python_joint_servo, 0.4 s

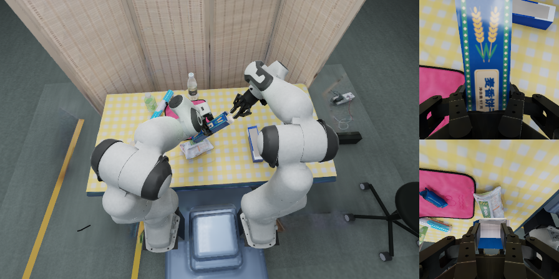R joints 10 2 -13 -124 37 105 6, 478 -146 259, -20 59 -78, -95 -31 0, 29. L joints 9 -9 -37 -147 -49 150 39, 427 -7 192, 13 -41 -90, -95 -32 1, 47. Camera -195 2 1211, 48 -1 -88, -3 -100 -1
right.servo_j([0.166, 0.028, -0.234, -2.169, 0.651, 1.838, 0.109])
right.gripper.move(0.029)
left.servo_j([0.156, -0.151, -0.654, -2.563, -0.863, 2.618, 0.682])
left.gripper.move(0.047)

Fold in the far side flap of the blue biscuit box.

right.servo_j([0.181, 0.024, -0.219, -2.193, 0.664, 1.867, 0.118])
right.gripper.move(0.077)
left.servo_j([0.158, -0.151, -0.655, -2.564, -0.864, 2.617, 0.685])
left.gripper.move(0.007)
